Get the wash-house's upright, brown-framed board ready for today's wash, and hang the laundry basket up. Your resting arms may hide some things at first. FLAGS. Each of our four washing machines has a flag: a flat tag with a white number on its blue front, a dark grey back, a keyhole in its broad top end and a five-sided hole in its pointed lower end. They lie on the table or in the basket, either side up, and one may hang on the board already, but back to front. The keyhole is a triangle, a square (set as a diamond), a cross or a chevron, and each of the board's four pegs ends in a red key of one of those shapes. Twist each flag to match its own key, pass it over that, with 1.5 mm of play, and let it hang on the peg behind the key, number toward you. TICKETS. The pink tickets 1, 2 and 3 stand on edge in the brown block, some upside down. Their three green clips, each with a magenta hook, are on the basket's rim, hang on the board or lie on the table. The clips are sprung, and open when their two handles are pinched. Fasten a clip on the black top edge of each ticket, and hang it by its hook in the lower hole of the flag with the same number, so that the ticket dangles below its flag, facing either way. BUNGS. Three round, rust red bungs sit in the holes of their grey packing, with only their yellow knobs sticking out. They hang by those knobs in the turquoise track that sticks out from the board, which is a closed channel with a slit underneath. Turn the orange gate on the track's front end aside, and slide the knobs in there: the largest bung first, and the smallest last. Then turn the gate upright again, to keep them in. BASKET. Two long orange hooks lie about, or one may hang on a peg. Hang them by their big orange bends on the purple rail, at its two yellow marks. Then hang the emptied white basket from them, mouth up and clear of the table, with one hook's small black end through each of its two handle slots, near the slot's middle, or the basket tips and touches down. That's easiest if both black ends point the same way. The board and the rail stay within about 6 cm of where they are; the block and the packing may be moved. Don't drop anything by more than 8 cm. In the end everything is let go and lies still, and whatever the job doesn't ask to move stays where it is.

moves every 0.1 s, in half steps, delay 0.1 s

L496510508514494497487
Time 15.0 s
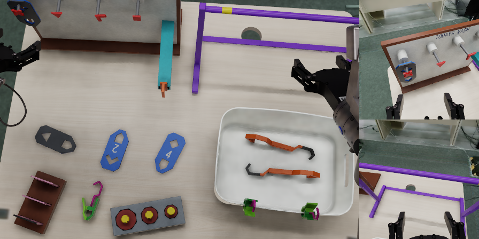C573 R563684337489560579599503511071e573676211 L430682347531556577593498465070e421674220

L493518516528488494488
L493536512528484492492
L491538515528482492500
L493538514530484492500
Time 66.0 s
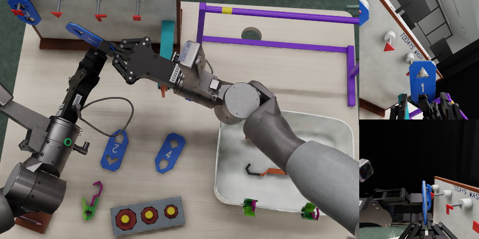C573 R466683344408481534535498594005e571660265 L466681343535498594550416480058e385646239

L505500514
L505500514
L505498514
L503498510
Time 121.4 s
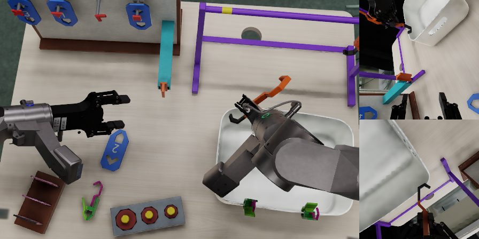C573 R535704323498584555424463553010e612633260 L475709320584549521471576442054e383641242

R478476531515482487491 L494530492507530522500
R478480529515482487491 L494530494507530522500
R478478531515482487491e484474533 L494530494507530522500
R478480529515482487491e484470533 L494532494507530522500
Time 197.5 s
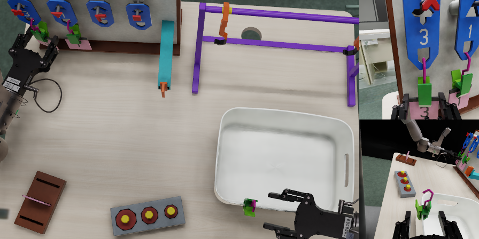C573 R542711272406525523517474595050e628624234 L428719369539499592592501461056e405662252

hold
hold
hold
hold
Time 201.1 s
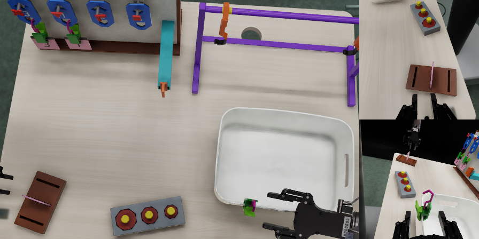C573 R542711273406525523516473595050e628624234 L416726286576565490483506402022e375625236

L502502494498508504500
L504502496498510506500
L506506494496514508500
L510506493496518508500
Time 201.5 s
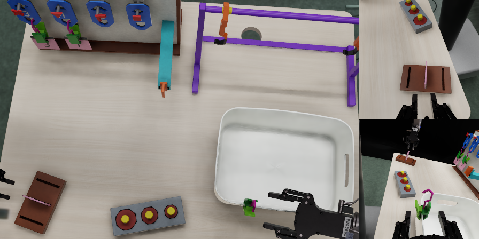C573 R542711273406525524517473595050e628624233 L416727284571568483474503403022e375625237

L510506497498516506500
L508502502500508502500
L504500504
hold
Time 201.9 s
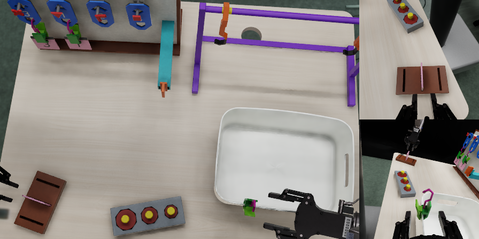C573 R542711272406525523517474595050e628624233 L417728283567570476466500406022e375627238

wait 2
R486502501502500500500 L512512497
R474504504 L522522495
R468504504502500504500 L523522491
R472502504 L520518493
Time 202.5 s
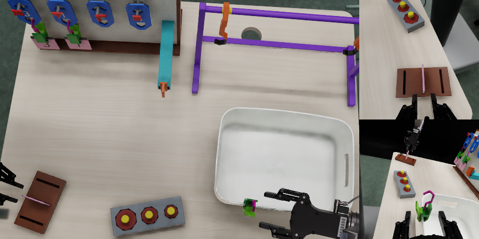C573 R540712273406525524517473595050e628625234 L420730282567570476466501406022e376629238

R478506501 L516514493
R482504503 L514512495
R482502503 L510510495
R484502505 L510510495
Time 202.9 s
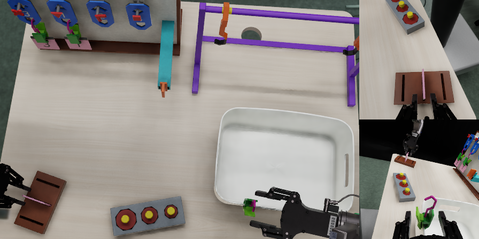C573 R536713274406524524517472595050e627627236 L422733281567570476466501406022e377630238

R484502503 L510510495
R484502503 L512510493e501500510
R488502503 L508506496e501498510
R492500502500500500463 L502502498498502500477
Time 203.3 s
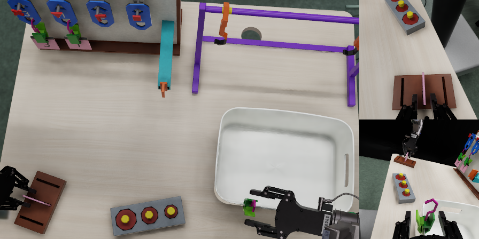C573 R534713274406524524517472595050e626628237 L424735280567570476466500406022e377631239

R496500500500500500463 L500498502500500500477
R496498500500498500475 L500500502500500500488
R496498500500498500490
R496498502502500500490
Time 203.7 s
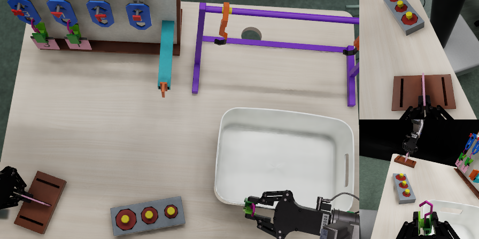C573 R533713274406524524517472595024e626629237 L424735280567570475466500406002e377631239

R498498500500500500490
R498500498
hold
hold
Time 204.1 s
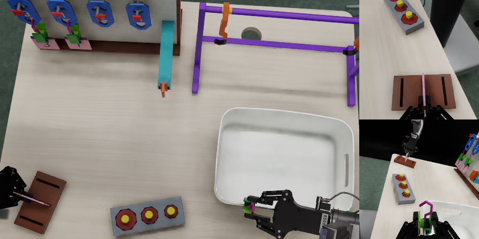C573 R533713274406524524517472595024e626628237 L424735280567570475466500406002e377631239

hold
R500486498 L500486502
R500470496 L500474500
R502462498 L498468502
R502462498 L498466502
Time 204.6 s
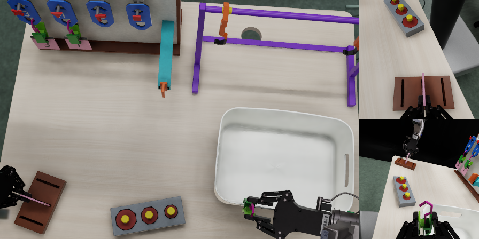C573 R532710274406524523516472595024e627626235 L425732280567570475466500406002e376628238

R500464502492500504490 L502468502516500497498
R498466506482498507490 L504472504532502494498
R493466514480498509490 L510474495534504494498
R489464523480498509490 L516472497534502494498
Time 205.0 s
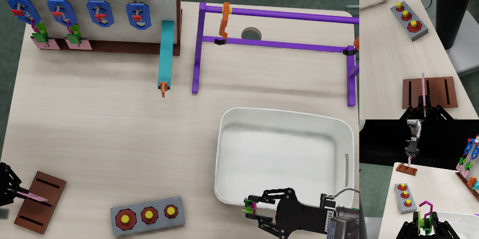C573 R532703274405523521517482597024e629622234 L425726282569571486466515407002e373620236

R486466527480496507490 L524470501536502492498
R482468529484496507490 L528472498534504492498
R480470531486498507490 L534474498534504494498
R480474529486498505490 L536474500534502494498
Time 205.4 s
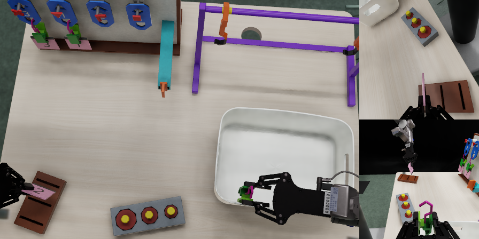C573 R529696279403520516516497599024e628620236 L430720284572569504466541416002e372611233

R480474531486496505490 L542472502534502492498
R480474533486496507490 L544472503534504492498
R480476535488498507490e495510512 L548472503534504492498
R480478533488498505490e495510512 L550474505534502492498
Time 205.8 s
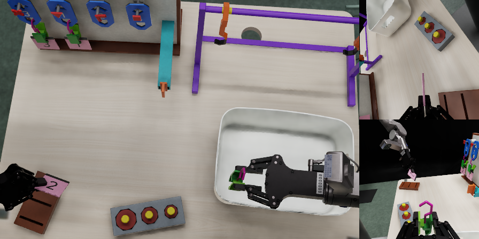C573 R525691286402517512514508599024e627620241 L439715286576562521467564430002e372606233

R480478533488498505490 L554474507534502492498
R478478533488498505490 L559474509534502492498
R478478537488498505490 L561472508534502492498
R478480535488498505490 L562472506534502492498
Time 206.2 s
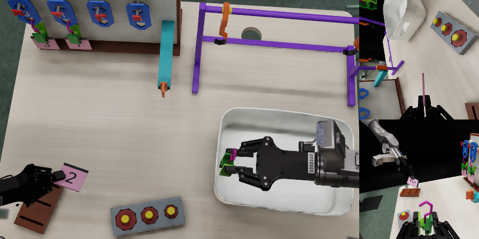C573 R520687292402515509512518598024e625622244 L449709289579551535469581450002e372608233

R480480535490498505490 L563474508536502492498
R478480533488498505490 L563474508535504490498
R478480535488498505490 L563474510533504490498
R478480535488498507490 L561476512534502492498
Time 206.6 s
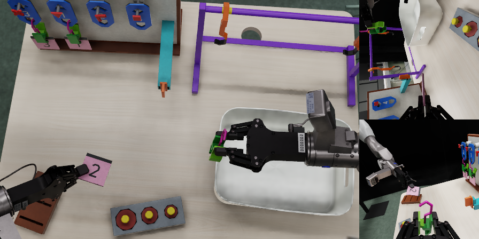C573 R516683299401512507510528595024e623623250 L461704292582536545473593474002e372615233

R478480537488498507490 L559476513536502492498
R476482535488498505490 L559476511535502490498
R476482535486498505490 L555478511535502490498
R476482535486498507490 L555480511536502492498
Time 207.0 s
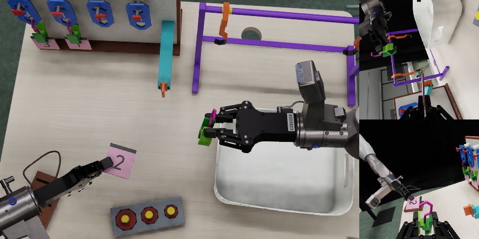C573 R511679306400509505508538592024e619624255 L473699295584519550478598500002e375626232

R476484535484498507490e479520521 L551480513536500492498
R476484533484498507490e477520521 L549480513536500492498
R474486534482498509490 L545482511536502492498e531564490
R474490532478496507490 L541482512536502492498e534562492
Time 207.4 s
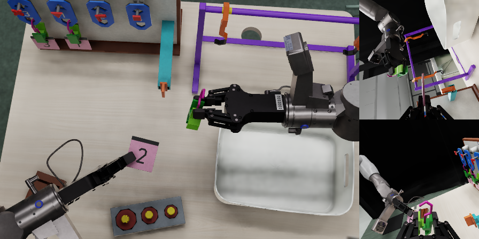C573 R506676313400504502504549587024e615627260 L484695297586501552484595526002e380639232

R475492523478496507490 L533484514536500492498
R479494517480498509490 L531486510536502492498
R488500509488498507490 L517492509522500495498
R492506500486498505490 L513494509522500497498
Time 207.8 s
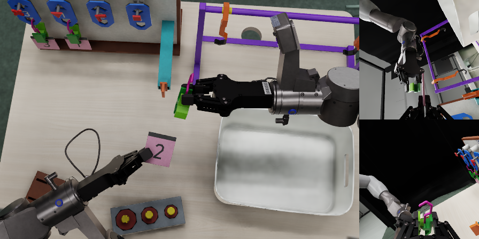C573 R502674317400499500499561579024e610630265 L491692298586484549489587548002e386650231

R492504498482498507490 L514490505530502494498
R494504496486498505490 L513492509522500495498
R496506494 L504498508508498500498
R498508492
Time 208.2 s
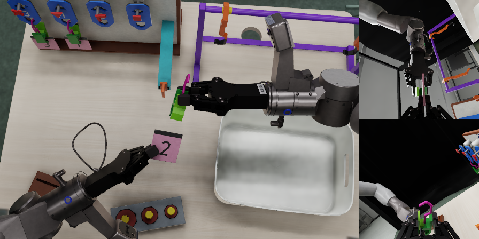C573 R500675317400495499496568573024e608632266 L493690299586474545492579561002e391655233

R497508490e501514490
R497510488e501514490
R497508490
R500506492
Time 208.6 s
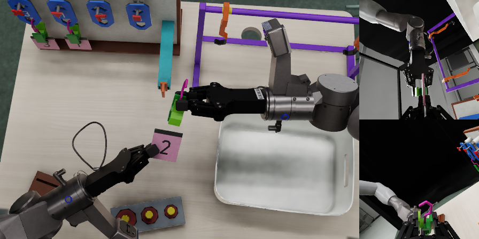C573 R499676315400495498496568573024e608633265 L493690299585474545491579561002e391655233

R502504496
hold
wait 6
R492500496502498496490
R485502491504494494490
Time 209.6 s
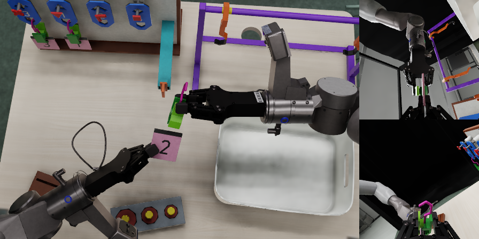C573 R499677314400496499496568573024e608634264 L493690299585474545491579561002e391655233

R487500487502494496490
R489504487
R493508486
R493510486
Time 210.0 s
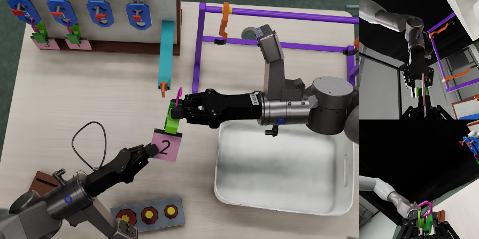C573 R498678312400499496496567574024e608633265 L493690299585474545491579561002e391655233

R495508488
R495506488
R495506488
R495506490
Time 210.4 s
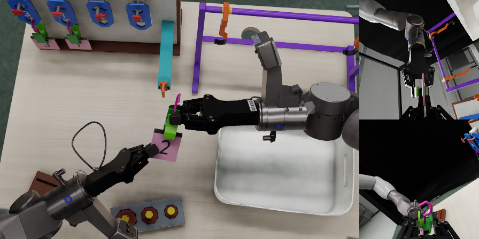C573 R497680309400499496496567574024e608634264 L493690299585474545491579561002e391655233

R498504494
hold
hold
hold
R498500498500500500522
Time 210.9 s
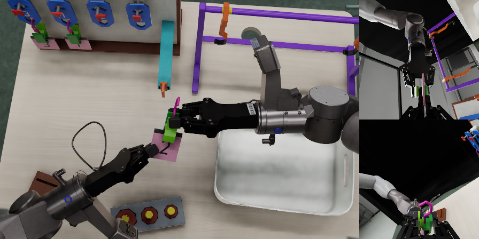C573 R497681308400499496496567574024e608634264 L493690299585474545491579561002e391655233

R498500498500500500522
R498500500500500500515
R500500500
hold
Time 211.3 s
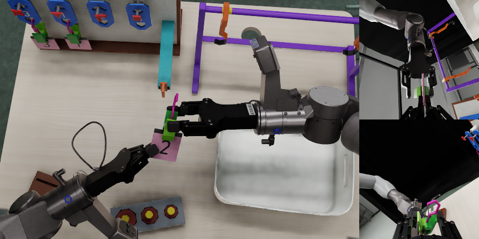C573 R496681308400499496496567574044e608634264 L493690299585474545491579561002e391655233

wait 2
R518500501
R534500502
R544502505
R546502505
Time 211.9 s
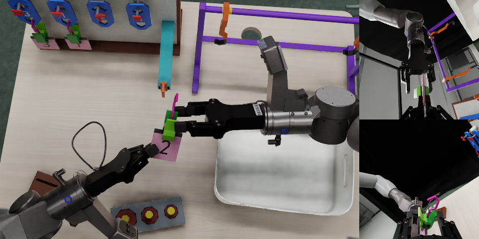C573 R500681308400498496495567574044e610634263 L493690299585474545491579561002e390654233

R526490502494500502520 L490476503488508495498
R506478500490498505520 L480450507477516489498
R494470496488496509513 L479432511477514485498
R494468498488496509500 L483430511477510481498
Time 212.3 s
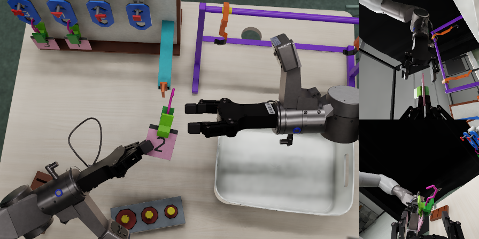C573 R504678308400496495493571570062e611633262 L490684300587475543499585552002e387650233

R492470498488494509500 L488432507477508477497
R490468499490494509500e496510498 L490430509477508475498
R492470500490496509500e498512496 L494434506478510473498
R494470498491496511500 L496438504478512473498
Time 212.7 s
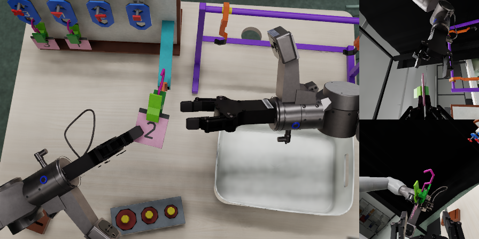C573 R503672308401489492487576564064e611633262 L488671302585468543517592535002e383645234

R494472498491496511500 L498444506480514473498
R494470500491496511500 L498448506482514473498
R496470500489496511500 L502454506482516473498
R498470502489498511500 L504458504482518473498
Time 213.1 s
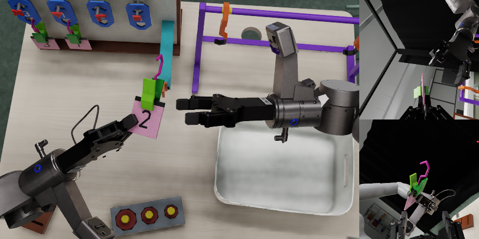C573 R502667307402481490479579558064e610634262 L487660304582459540537591518002e383644235

R498470502491498513500 L504464506482520473498
R500470498491496513500e496516492 L506470504483520475498
R500472500489496511500e497516490 L508474504485522477498e520528505
R504470502489498513500 L510478501485524477498e522530505
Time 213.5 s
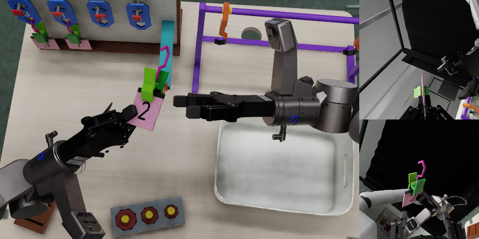C573 R502661307404473490472581551064e610636262 L488653304579449534555583499002e385647237

R504470502491498513500 L508484506483522477498
R504472500491498513500 L510486503483524477498
R506472500491500511500 L514490501483524479498
R506476498492500508500 L516492501485520483498
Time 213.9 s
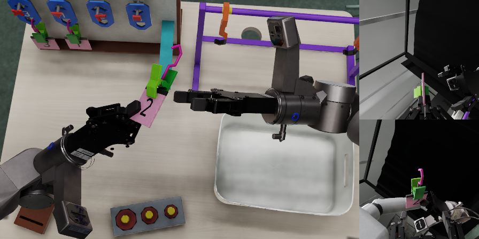C573 R503655308407464491464582545064e610637261 L490650304575440528566572478002e390652239

R508482500494500506500e503514486 L514496499489514489497
R506486500496498506500e501516486 L512498499491510490498
R506488502496500506500 L514500499490508493498e516516495
R506488500 L516500499490508493498e514516495
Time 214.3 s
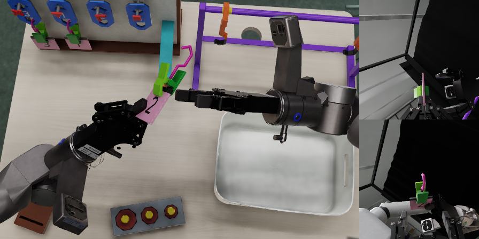C573 R504651308409460492460582542064e610639259 L492649305572436526569564466002e393655241

R506488498496500504500 L512498499489506491498
R506488500 L514500499489506491498
R504494500 L512500497494504494498
R502496502e500508492 L506500498
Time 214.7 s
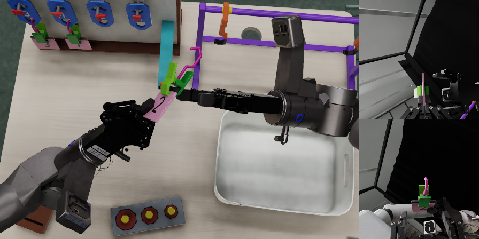C573 R505649307410458493459582540064e611639258 L495649304570434528571558459002e395658241

Re500508494
hold
hold
hold
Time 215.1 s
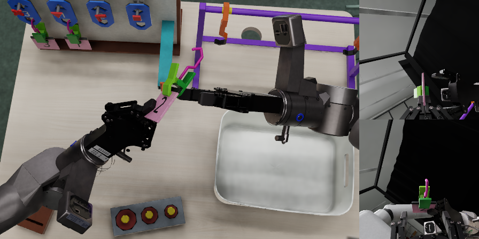C573 R505649307410457493458581540064e611640257 L495649304570434528571557459002e395658241

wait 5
R488494501498502504500
R476488499496504506500
R474490496498502506500
R480490495
R482490499
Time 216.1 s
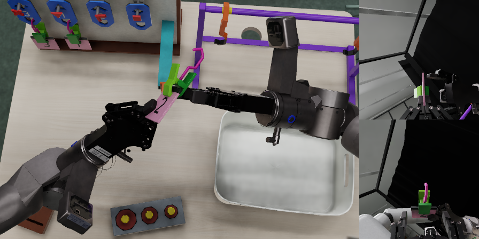C573 R501648308411455496457581540064e610641257 L495649304569434528571557459002e396658241

R482490497e494514494
R484490497e494516492
R486492497
R486492497
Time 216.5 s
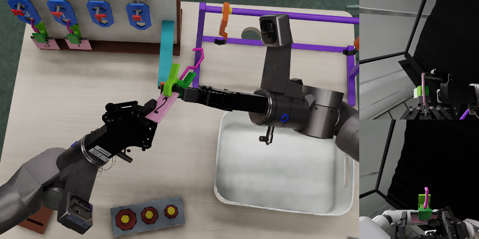C573 R499646308411455496457581540064e608643257 L495649304569434528571557459002e396658241

R484492497
R490494497
R494496498500498500476
R498498498500500500476
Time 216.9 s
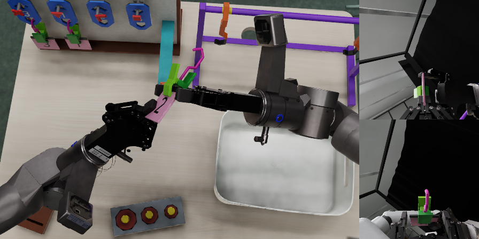C573 R497645307411455495457581540060e608644257 L495649304569434528571557459002e396658241

R498498500500500500484
R498500498500500500491
R498500498500500500491
R498500498500500500491
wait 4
L500500498500500502519
L500500498500500502519
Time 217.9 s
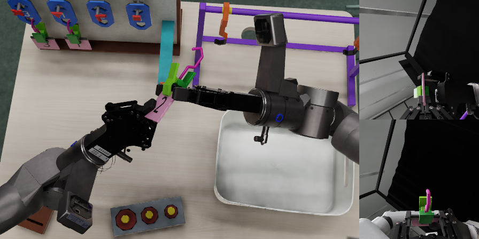C573 R497645307411455496457581540049e608643257 L495649304569434528571557459004e396658241

L500502500500500500515
hold
hold
hold
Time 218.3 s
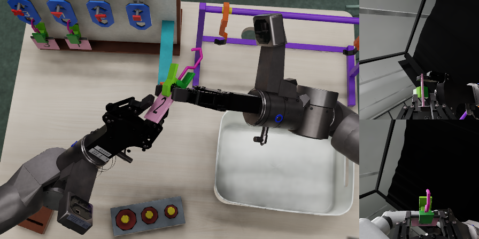C573 R496645307411455496457581540049e608643257 L495649304570434528571557459021e395658241

hold
L486514495
L471526490
L465534490
L463534490
